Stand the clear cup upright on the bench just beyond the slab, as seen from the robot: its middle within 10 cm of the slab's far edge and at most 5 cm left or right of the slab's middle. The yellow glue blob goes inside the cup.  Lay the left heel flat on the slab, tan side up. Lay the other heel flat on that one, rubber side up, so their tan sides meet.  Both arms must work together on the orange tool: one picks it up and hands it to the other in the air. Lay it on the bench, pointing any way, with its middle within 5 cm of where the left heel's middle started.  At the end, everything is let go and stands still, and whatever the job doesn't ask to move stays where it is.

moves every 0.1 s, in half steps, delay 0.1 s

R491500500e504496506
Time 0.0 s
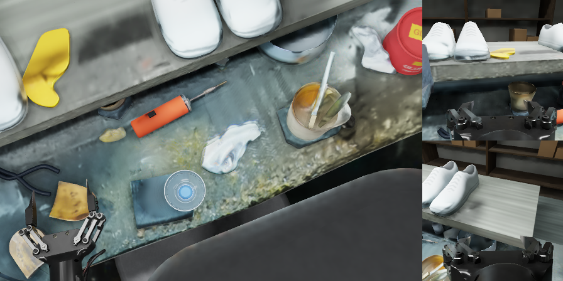C578 R582680338444557560572497570088e631652204 L436718277480527594598497521088e461661123

R467496505499494502500e514486519
R431496507497484503500e529472543
R398500508494478504500e539458565
R367506499489474506500e544448585
R345514480483470508500e543444602
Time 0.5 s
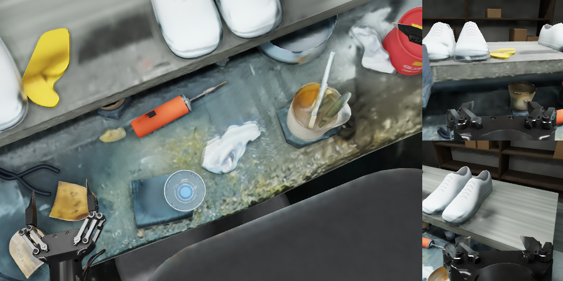C578 R566678340436556552564502577088e636646214 L436718277480527594598497521088e461661123

R330526460479466508500e536442618
R321538435472466510500e527444634
R320548408466466509500e514450643
R327556381460466507500e499458652
R343560355457468503500e484470652
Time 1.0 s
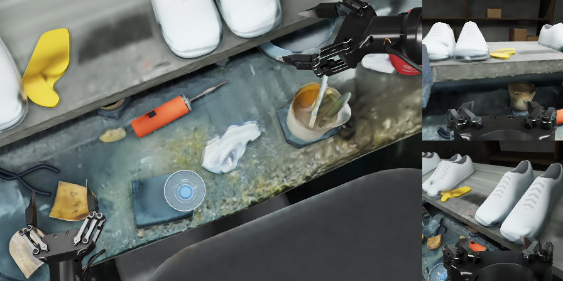C578 R521686325420558517539527588088e643633247 L436718277480527594598497521088e461661123

R364560336454470500500e470482648
R388554322453470497500e458494641
R414546323454472495500e451508627
R437536329458476492500e446516609
R459528344464478488500e447518592
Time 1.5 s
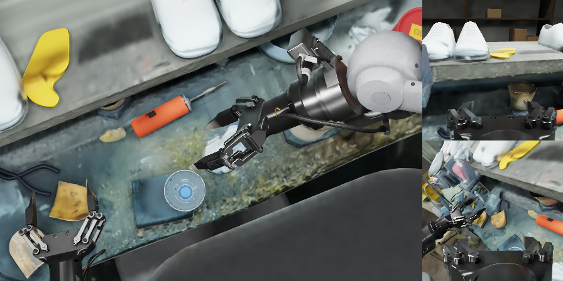C578 R491700283422557473519562576088e634630283 L436718277480527594598497521088e461661123

R477514368471480492500e454518571
R489510399479486493500e464516548
R495506441487492494500e479510528
R499500473495496498500e491504511
R501502494
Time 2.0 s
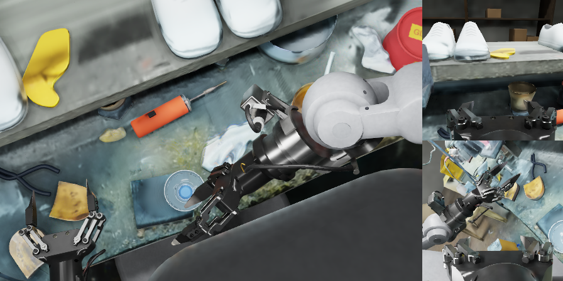C578 R486703258430554453515575564088e625634298 L436718277480527594598497521088e461661123

hold
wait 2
R497506503e496502505
R489522515506502496500e481504522
R476544535511504490500e461506544
R463560549515502485500e436510566
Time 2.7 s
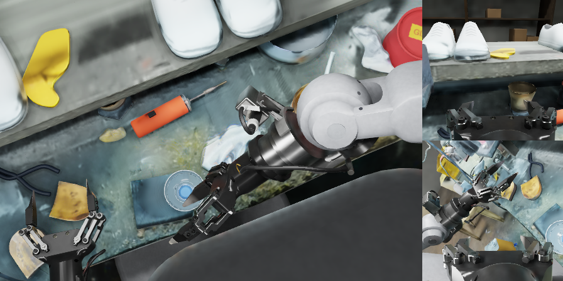C578 R484706260432557455517573566088e621634302 L436718277480527594598497521088e461661123

R454574565523504482500e416510577
R447584575527504477500e398508580
R444586578531504474500e378504580
R438584586535506474500e363498573
R441578585537506475500e355494561
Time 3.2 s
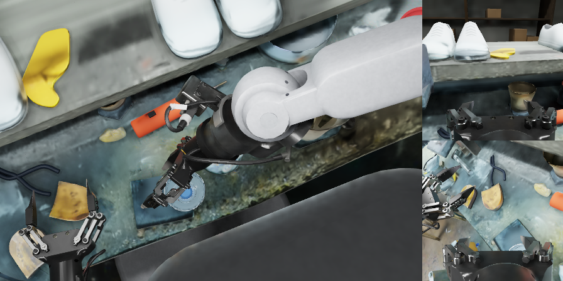C578 R472727277444579473533550580088e595636321 L436718277480527594598497521088e461661123

R442566584540506474500e353490547
R447552577540506474500e353488532
R449536567537504479500e363484519
R458524562536504483500e379482506
R467512551531504485500e400486500
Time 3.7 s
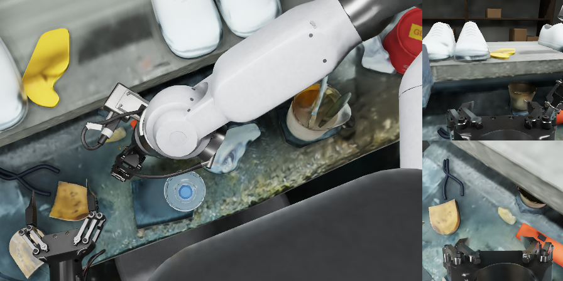C578 R459741296463593506544512589088e560634331 L436718277480527594598497521088e461661123

R474504534523504488500e424490495
R483502523514502493500e454494495
R493500512e484496497
R499500508
hold
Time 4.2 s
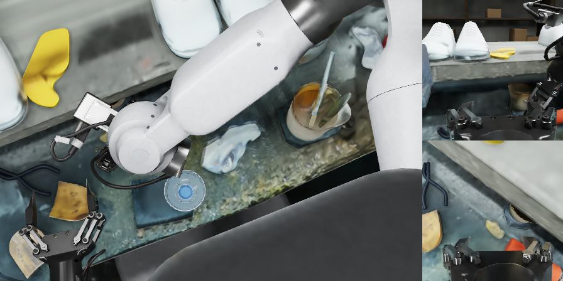C578 R454742302470593520546496589088e545632330 L436718277480527594598497521088e461661123

hold
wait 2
R497510503500502500462
R493522506500504500462
R492530503500506500472
R492528503500506500491
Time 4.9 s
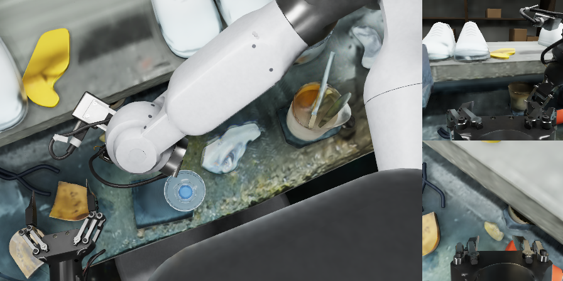C578 R453745303471593521547495588056e543633330 L436718277480527594598497521088e461661123

R492528503
R493528506
R494526504
R494522504
R495518502e488498497
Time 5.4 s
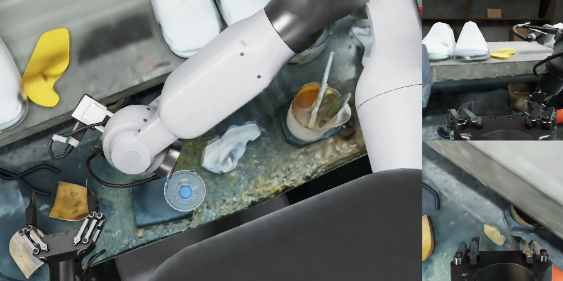C578 R451751304471593521549495587051e541638329 L436718277480527594598497521088e461661123

R495522502e486498498
R492524508
R492520508
R496516500
R498508499
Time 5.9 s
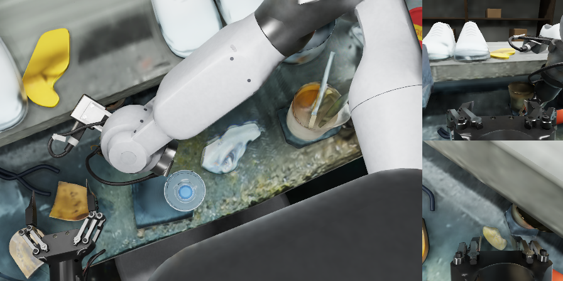C578 R450756305471593521549495587051e538639328 L436718277480527594598497521088e461661123

R499504497
R501502498499500502460
R501502498499500502460
R502504496498500499471
R502504496498500499475
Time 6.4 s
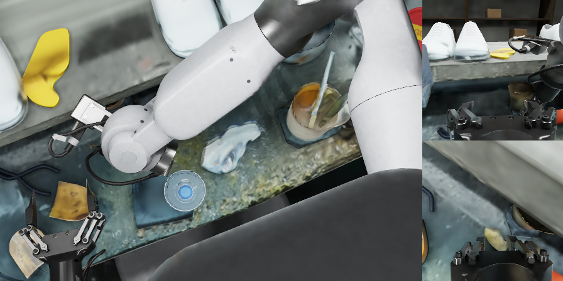C578 R449756306471593522549495587037e538639328 L436718277480527594598497521088e461661123

R502502496498500499475
R502502496500500500475
R502494496
R501488498
R500476500
R495466507
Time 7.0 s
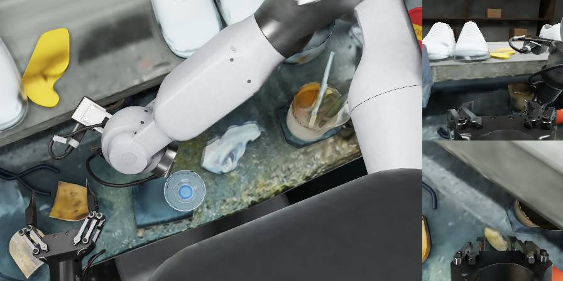C578 R450756304471594520549496587036e538639328 L436718277480527594598497521088e461661123

R495466507
R504470500
R512474492
R514476489
R514474489
